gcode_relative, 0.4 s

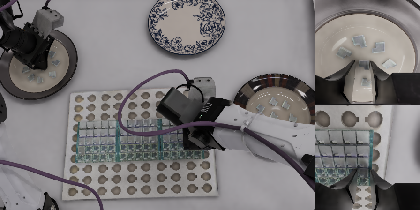R 223 -23 35, 34 2 -94, 5 -100 0, 23. L 444 416 24, 26 -23 -94, -62 -78 1, 25. Camera -2 5 854, 36 9 -93, 4 -100 -8

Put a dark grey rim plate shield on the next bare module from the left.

T1 G91 G1 X-0.3 Y0.4 Z0.5 A0.0 B0.0 C0.0 S21.5
T2 G91 G1 X0.1 Y0.6 Z0.3 A0.0 B0.0 C0.0 S10.6
